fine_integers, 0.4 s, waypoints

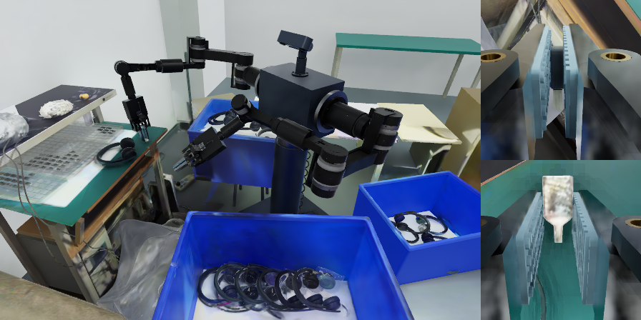R 529 -524 32, -5 17 -98, 96 27 -1, 15. L 535 -78 110, 77 -31 -56, 0 -88 48, 6. Camera 852 823 775, -47 -68 -56, -83 56 0
52872,-52391,3161,-18130,-23802,-1548,1461,53497,-7752,10988,24212,2959,11314,582

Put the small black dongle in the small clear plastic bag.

52879,-52308,1670,-18093,-23804,-1541,2971,53577,-6513,11403,24645,2150,12067,0
